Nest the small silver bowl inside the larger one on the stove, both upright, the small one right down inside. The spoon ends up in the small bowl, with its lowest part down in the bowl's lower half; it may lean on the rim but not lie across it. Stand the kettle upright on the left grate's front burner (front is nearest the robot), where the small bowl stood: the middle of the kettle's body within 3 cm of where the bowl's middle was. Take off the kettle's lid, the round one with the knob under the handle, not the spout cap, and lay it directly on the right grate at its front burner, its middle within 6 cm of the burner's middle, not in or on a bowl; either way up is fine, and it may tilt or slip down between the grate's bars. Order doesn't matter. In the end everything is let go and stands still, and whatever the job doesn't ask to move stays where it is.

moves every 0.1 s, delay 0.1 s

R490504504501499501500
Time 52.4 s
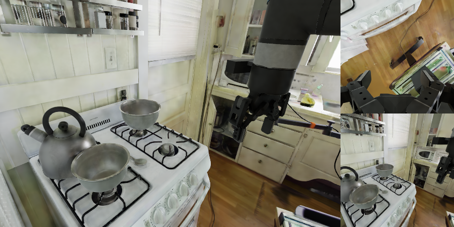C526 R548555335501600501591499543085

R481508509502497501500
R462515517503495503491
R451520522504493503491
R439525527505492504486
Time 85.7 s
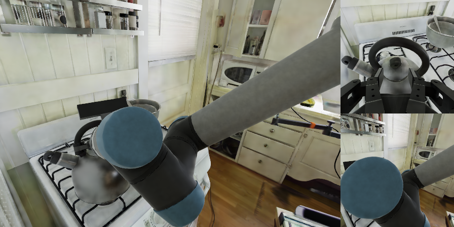C526 R453571349454555570584500555044

hold
R499497500
R499497500
R500498500
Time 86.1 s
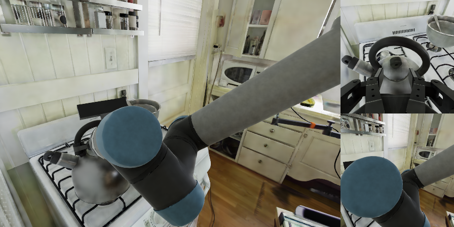C526 R453571349454555570584500555044

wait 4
R496505507
R492510513
R485518523
R482522527
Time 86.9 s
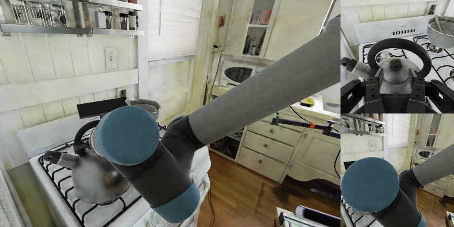C526 R451573353454555570584500555044

R483521525
R487517519
R493510510
R497506506
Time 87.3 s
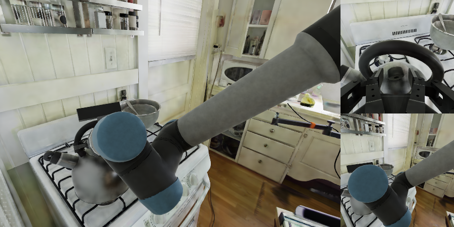C526 R446579360454555570584500555044

R499503502
R500503502
R499503501
R500503501
R500503500
hold
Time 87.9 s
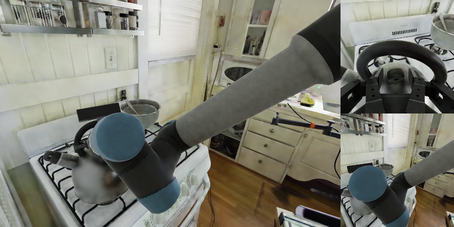C526 R446579360454555570584500555044

hold
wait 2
R500501500500500500460
R500500500500500500460
R500500500500500500460
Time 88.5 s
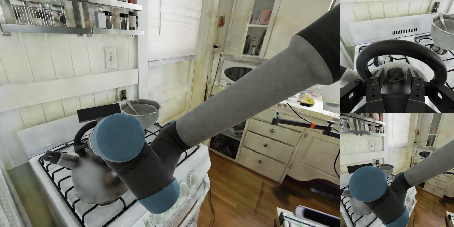C526 R446580360454555570584500555035

R500500500500500500471
R500500500500500500471
R500500500500500500471
hold
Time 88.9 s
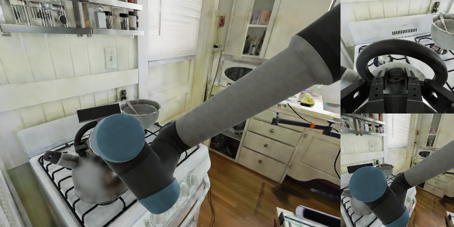C526 R446580360454555570584500555029

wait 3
R501494499
R502488497
R512485483
R520487470
R532487455
R538486449
